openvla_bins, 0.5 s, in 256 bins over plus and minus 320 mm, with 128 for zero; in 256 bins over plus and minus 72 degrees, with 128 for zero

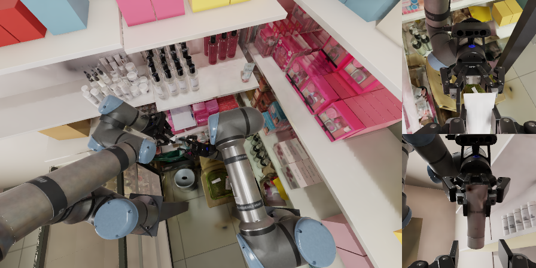R -110 52 782, -86 -27 -43, 8 -91 41, 50. L -135 25 727, 58 41 70, -10 89 -44, 29. Camera 650, -6 -41 -91

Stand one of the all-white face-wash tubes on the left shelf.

161 140 163 86 117 138 201 78 111 124 140 114 80 0
